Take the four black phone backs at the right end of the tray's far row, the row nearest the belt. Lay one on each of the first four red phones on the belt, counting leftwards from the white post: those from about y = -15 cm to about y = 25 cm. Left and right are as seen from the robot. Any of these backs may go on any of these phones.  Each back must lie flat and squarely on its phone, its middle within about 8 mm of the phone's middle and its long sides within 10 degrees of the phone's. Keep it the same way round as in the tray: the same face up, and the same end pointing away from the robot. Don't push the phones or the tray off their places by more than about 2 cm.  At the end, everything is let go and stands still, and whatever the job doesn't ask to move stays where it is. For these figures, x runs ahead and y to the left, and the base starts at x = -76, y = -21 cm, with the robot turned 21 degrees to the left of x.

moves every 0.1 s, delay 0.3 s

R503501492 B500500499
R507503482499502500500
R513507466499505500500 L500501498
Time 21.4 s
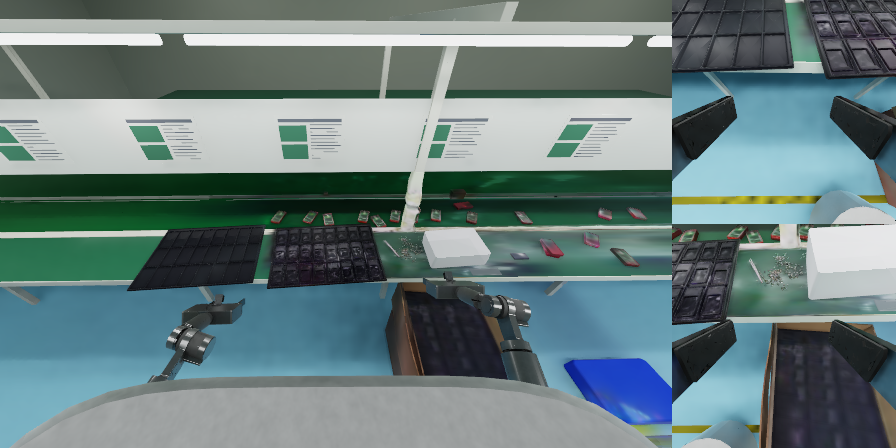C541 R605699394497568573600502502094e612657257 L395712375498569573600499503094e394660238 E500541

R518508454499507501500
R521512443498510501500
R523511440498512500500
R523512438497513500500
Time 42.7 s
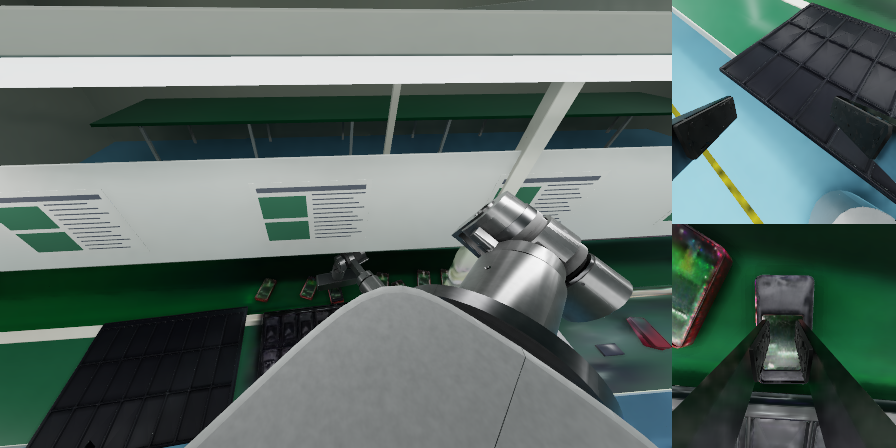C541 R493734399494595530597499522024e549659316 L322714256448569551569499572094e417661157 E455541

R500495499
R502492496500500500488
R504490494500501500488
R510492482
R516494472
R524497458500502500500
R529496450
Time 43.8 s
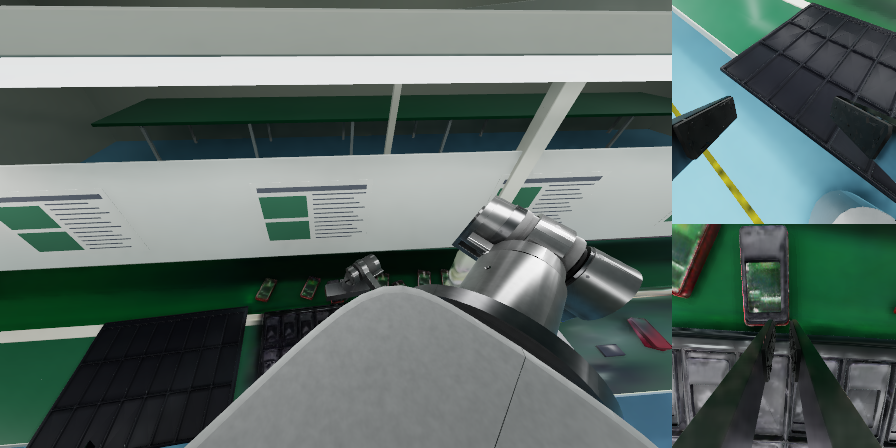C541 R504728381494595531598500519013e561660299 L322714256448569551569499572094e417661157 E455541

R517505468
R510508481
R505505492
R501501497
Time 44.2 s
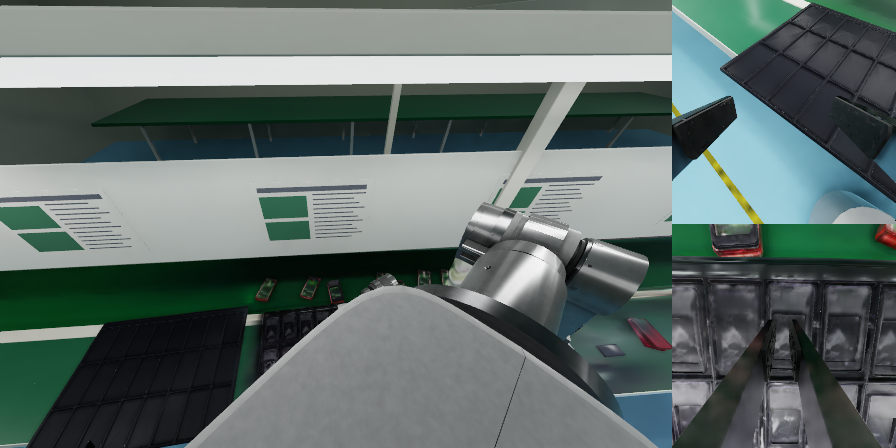C541 R516727361495595531599500515013e572658281 L322714256448569551569499572094e417661157 E455541

R500500499
hold
hold
hold
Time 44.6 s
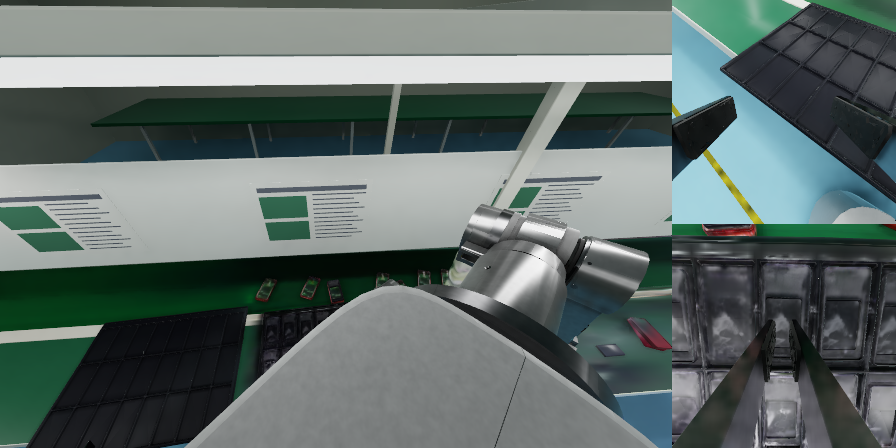C541 R517729358495595531599500515013e575657277 L322714256448569551569499572094e417661157 E455541

R499504506500501501500
R499507511
R499508511500502500500
R499509511
R499508507
R500506503
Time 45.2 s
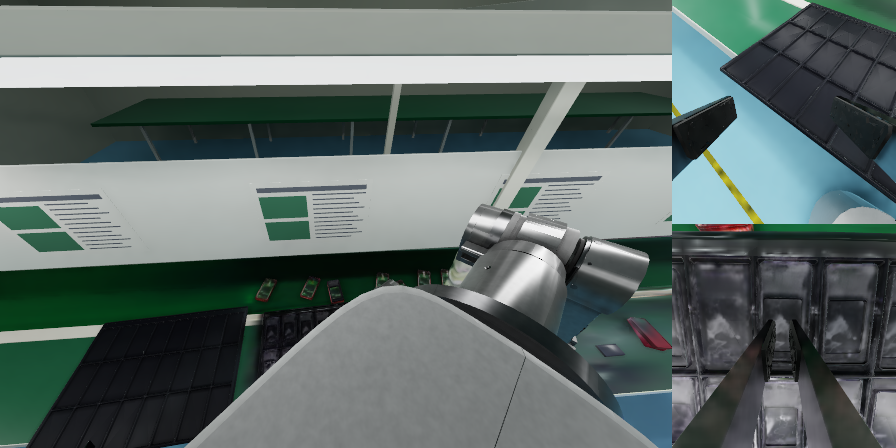C541 R517731359495595530599500514013e574657278 L322714256448569551569499572094e417661157 E455541

R500505501500500500507
R500504500500500500507
R500502500500500500517
R500501500500500500515
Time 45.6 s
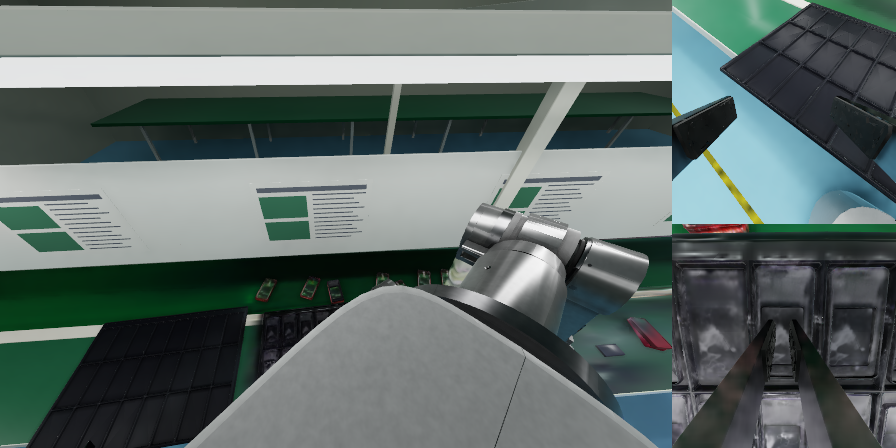C541 R517734362496595530599500513015e573658280 L322714256448569551569499572094e417661157 E455541

R500500500500500500507 B500500500
R500500500500500500506
R500501500500500500506
R500500500500500500506
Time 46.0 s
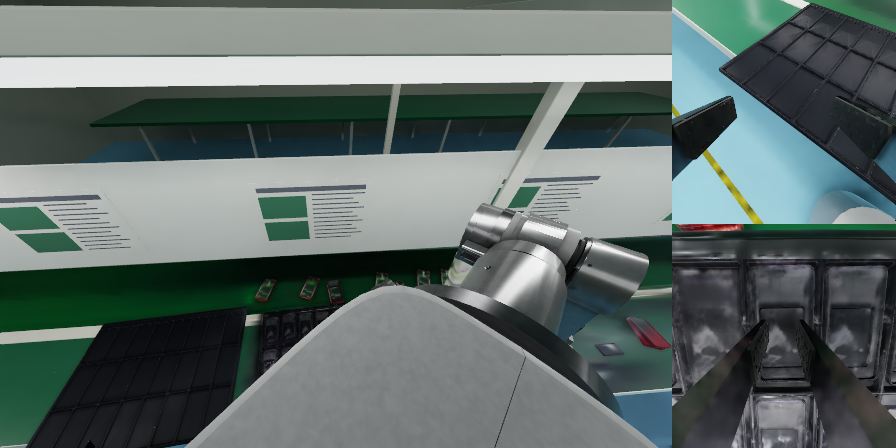C541 R517735362496595531599500513026e573658280 L322714256448569551569499572094e417661157 E455541

R500498500500500500506
R500496500500500500506
R500492500500500500506
R500489500500500500506
R506489511500501500506
R513490522500502500506
R522494539500507500506
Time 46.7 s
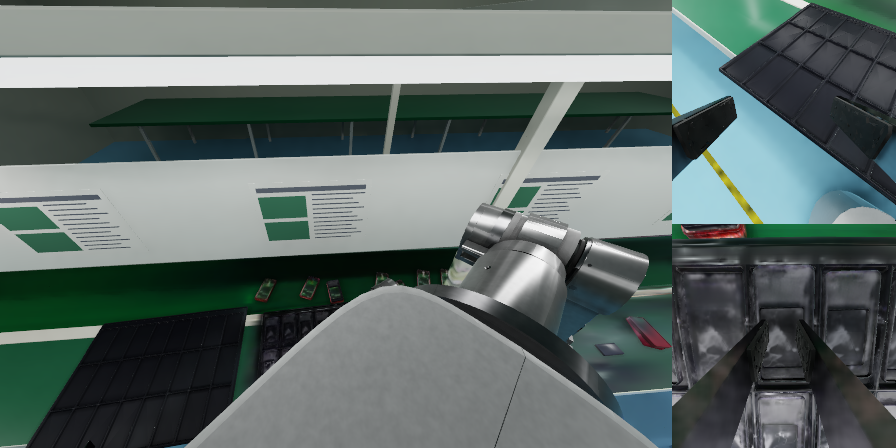C541 R517732362496595531599500513026e573658281 L322714256448569551569499572094e417661157 E455541

R530498551500511500506
R533499557500513500506
R533499558500515500506
R531500555501514500506
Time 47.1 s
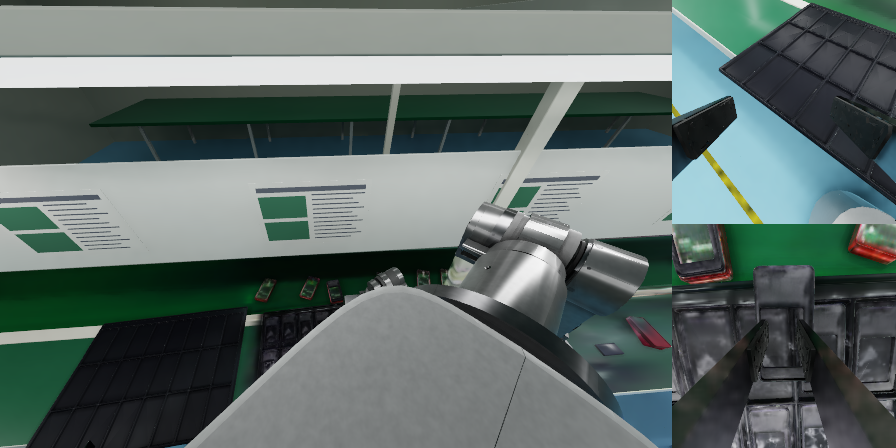C541 R524729374498595531600500506026e573659289 L322714256448569551569499572094e417661157 E455541

R529501552501511500506
R521502538500507500506
R514501525500504501506
R507501511500502500506
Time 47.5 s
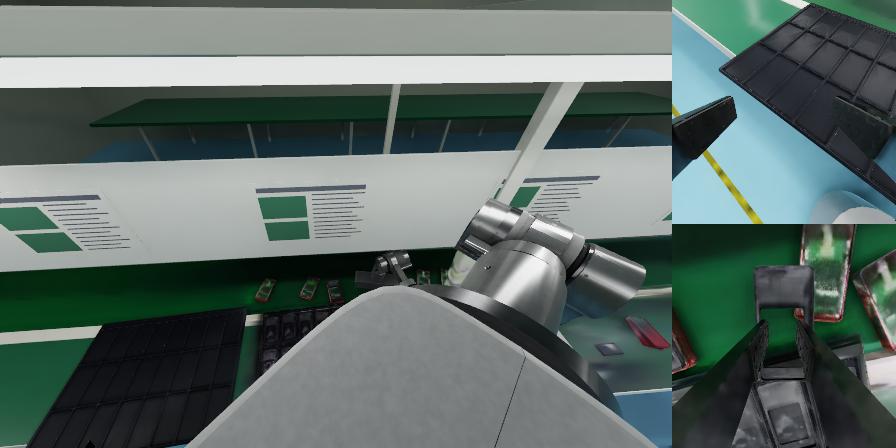C541 R538730397505595530599499486026e572660304 L322714256448569551569499572094e417661157 E455541

R501500503500500500506
R500500501500500500506
R500500500500500500506
R500500500500500500506
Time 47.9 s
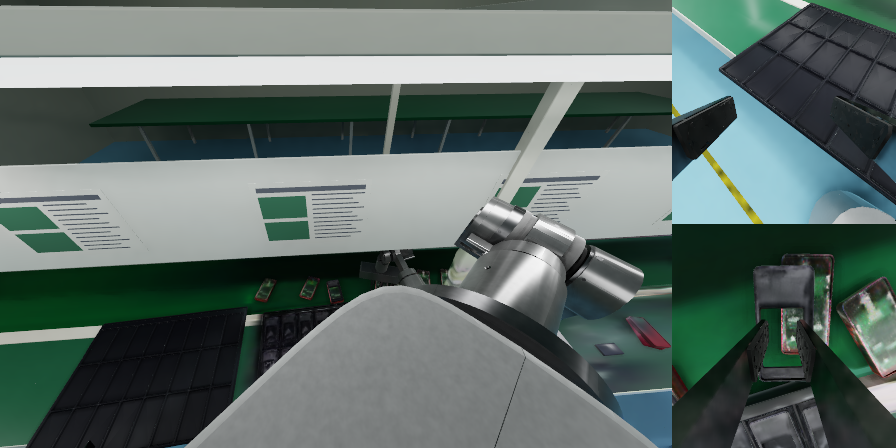C541 R542730405506595529598500481026e572660312 L322714256448569551569499572094e417661157 E455541

R500500500500500500506
R500500500500500500506
R500500500500500500506
R500500500500500500506
R500500500500500500506
R500500500500500500506
R507502504500500500506
R514504508500500500506
R517505510500500500506
R517506510501500500506
R511507507501500500506
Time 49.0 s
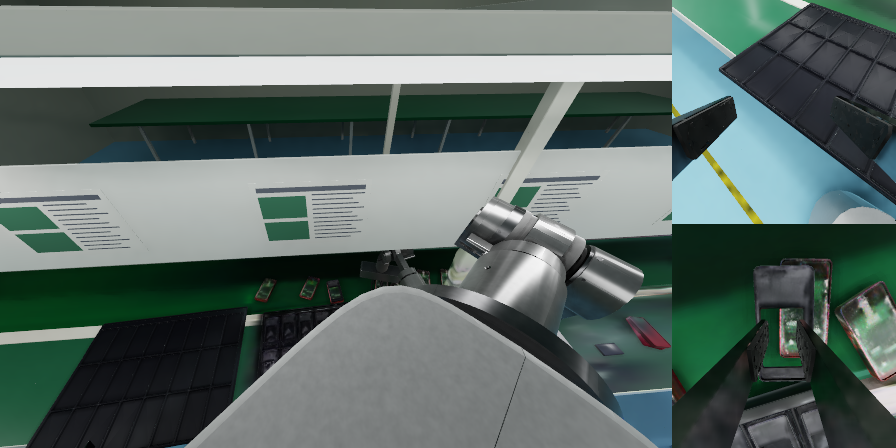C541 R544731407506595530598500481026e572660313 L322714256448569551569499572094e417661157 E455541

R506507503500500500506
R502506501500500500506
R500504500500500500506
R500502500500500500496
